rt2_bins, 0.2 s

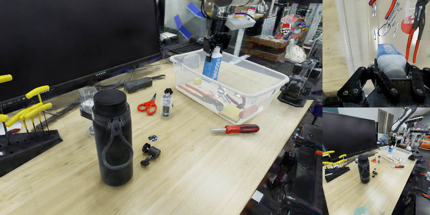R 578 -308 135, 1 0 -100, 33 94 0, 59. Camera 293 561 454, 44 -71 -55, -84 -55 5

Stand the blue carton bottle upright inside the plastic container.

0 128 128 120 128 128 128 201
